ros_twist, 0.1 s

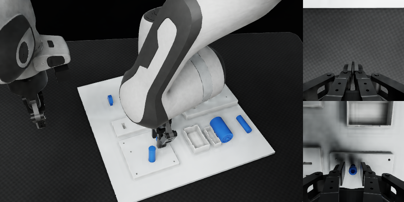R 407 -50 38, 0 0 -100, -95 -31 0, 25. L 409 208 109, 0 0 -100, -95 -31 0, 1. Camera -119 -2 700, 70 -4 -72, -5 -100 0

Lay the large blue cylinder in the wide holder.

right_twist: {linear: {x: -0.001, y: 0.004, z: -0.002}, angular: {x: 0.00, y: 0.00, z: 0.00}}
right_gripper: {position: 0.026}
left_twist: {linear: {x: 0.000, y: 0.000, z: 0.000}, angular: {x: 0.00, y: 0.00, z: 0.00}}
left_gripper: {position: 0.000}
